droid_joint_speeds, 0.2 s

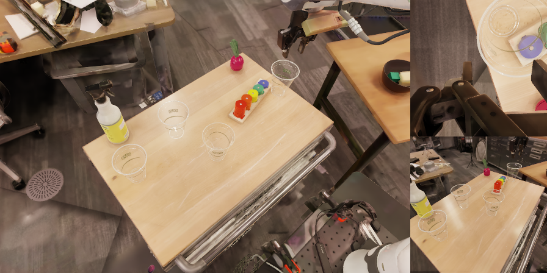R joints -18 23 -9 -98 4 120 -11, 586 -284 157, -3 -1 -100, 28 96 -2, 56. Camera 209 385 768, 42 -34 -84, -62 -78 0

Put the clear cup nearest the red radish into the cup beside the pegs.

[-0.01, 0.05, 0.00, 0.02, 0.01, 0.03, -0.01, 0.36]
